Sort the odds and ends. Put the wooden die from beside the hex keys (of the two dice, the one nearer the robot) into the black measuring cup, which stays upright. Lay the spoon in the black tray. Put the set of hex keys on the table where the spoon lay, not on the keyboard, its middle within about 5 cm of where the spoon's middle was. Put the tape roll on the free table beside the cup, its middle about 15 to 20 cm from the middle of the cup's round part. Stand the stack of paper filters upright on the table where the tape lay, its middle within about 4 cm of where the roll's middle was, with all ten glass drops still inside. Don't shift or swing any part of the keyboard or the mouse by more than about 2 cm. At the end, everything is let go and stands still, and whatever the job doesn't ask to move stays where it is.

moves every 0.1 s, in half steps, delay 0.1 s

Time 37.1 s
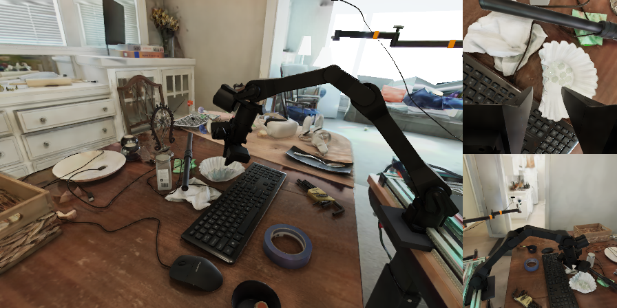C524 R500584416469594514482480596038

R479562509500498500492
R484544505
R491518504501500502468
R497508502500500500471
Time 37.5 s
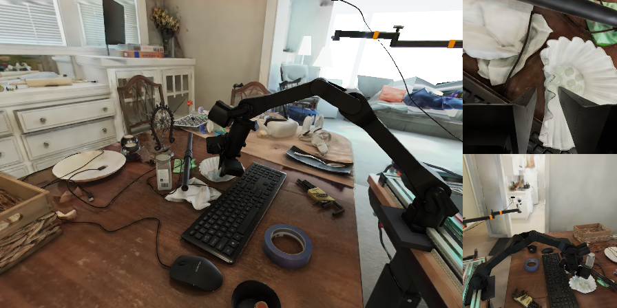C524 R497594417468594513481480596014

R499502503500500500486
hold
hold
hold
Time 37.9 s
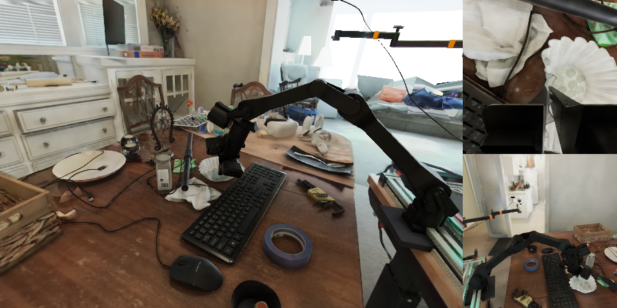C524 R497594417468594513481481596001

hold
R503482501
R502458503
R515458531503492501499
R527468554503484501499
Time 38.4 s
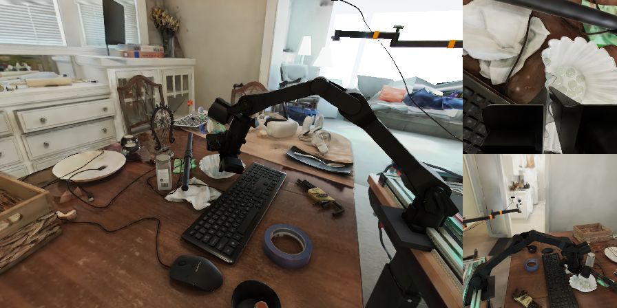C524 R498588421468594512478480596001

R539488572504480500499
R541496576504480500499
R541500576504478500499
R541498576503478501499
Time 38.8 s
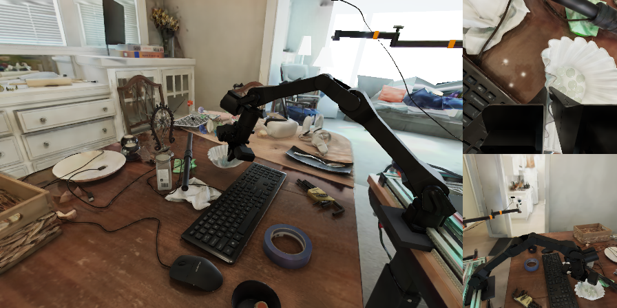C524 R506587434467594510466479592001

R541500576503478501499
R539504575503478501499
R521520551503486501499
R502532522500494500499
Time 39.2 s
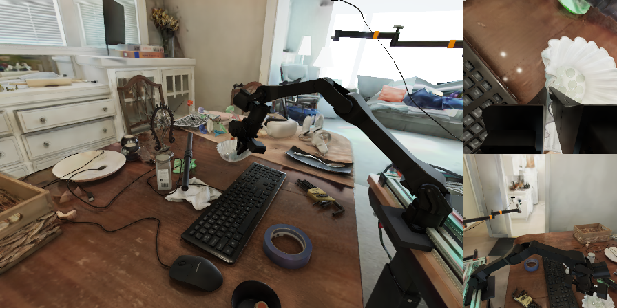C524 R514589449465593506454477586001

R495530503
R497522502
R498510501
hold
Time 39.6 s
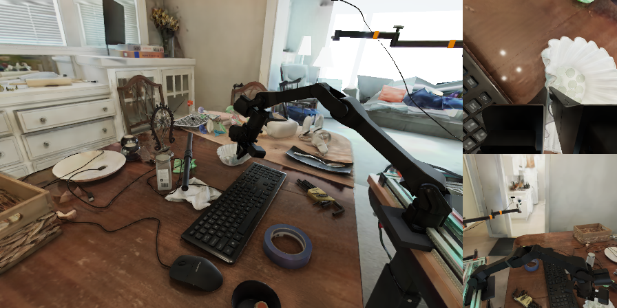C524 R513594449465594506454478586001

hold
hold
R500498500500500500529
R499500498500500500529
R500498500501500502522
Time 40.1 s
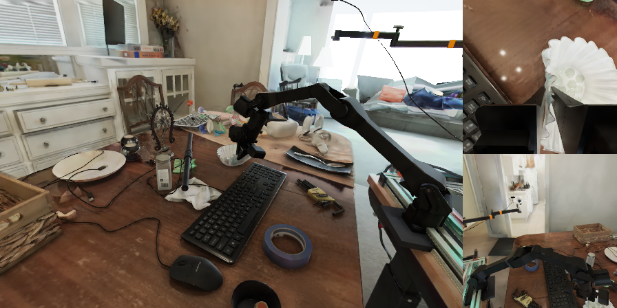C524 R513594449465594506454478586029

hold
R506482498
R514466496
R525440491
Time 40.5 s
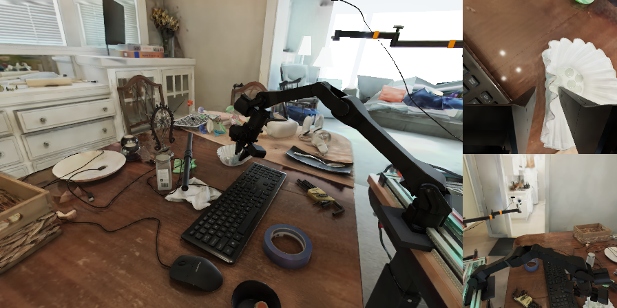C524 R513591448464593506454477586030

R532422484
R532420472
R529428464
R522450472
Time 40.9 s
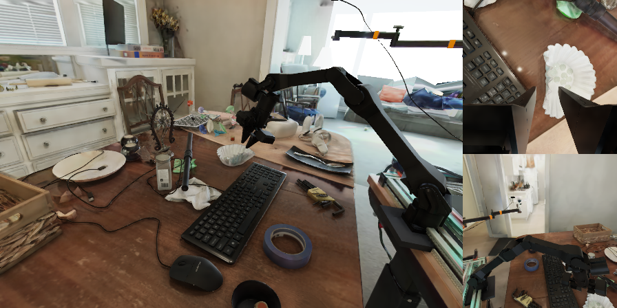C524 R519575444464593506454477586030

R516466480
R508486490
R503496498
hold
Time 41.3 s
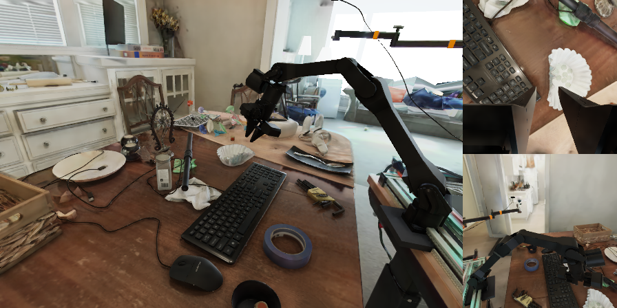C524 R521570442464593506454477586030

hold
hold
hold
hold
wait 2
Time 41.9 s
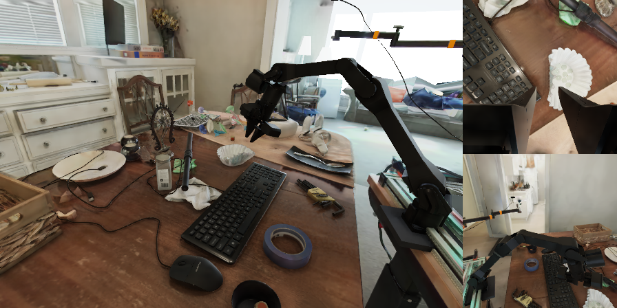C524 R521570442464593506454477586030

hold
hold
hold
hold
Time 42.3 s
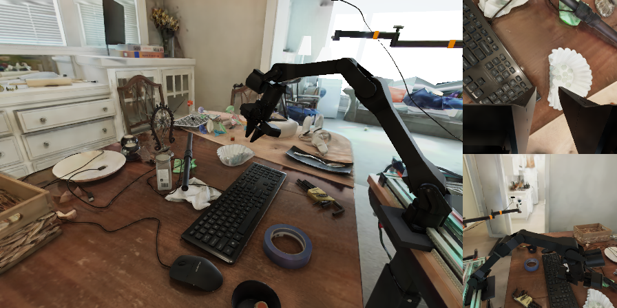C524 R521570442464593506454477586030

hold
hold
hold
hold
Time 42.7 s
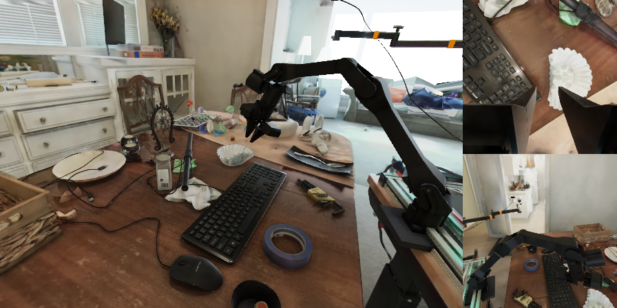C524 R521570442464593506454477586030

done
